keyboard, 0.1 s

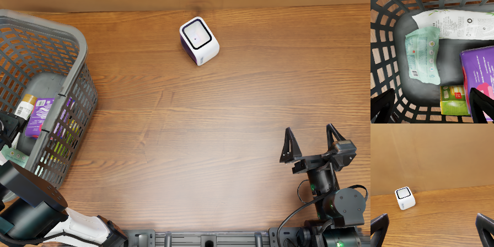R 269 694 227, -14 -3 99, 98 16 14, 101. L -464 747 211, -17 98 -4, 35 10 93, 85. Camera 907, -3 94 34, 100 3 0

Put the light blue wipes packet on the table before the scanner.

L> a1 f5 l1 z2
